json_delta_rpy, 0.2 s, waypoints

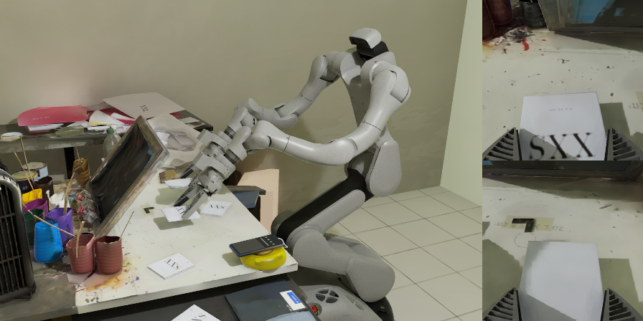R 522 -146 59, 74 7 -67, 9 -100 0, 85. L 610 104 58, 73 3 -68, 4 -100 1, 86. Base. Camera 967 1642 812, -33 -88 -34, -94 35 0

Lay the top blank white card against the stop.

{"right": {"position": {"x": 12.1, "y": 10.0, "z": 0.3}, "rotation": {"roll": -0.2, "pitch": -0.6, "yaw": 0.8}, "grip": 0.68}, "left": {"position": {"x": -4.2, "y": 13.6, "z": -1.0}, "rotation": {"roll": 0.7, "pitch": -1.4, "yaw": -2.2}, "grip": 0.68}}
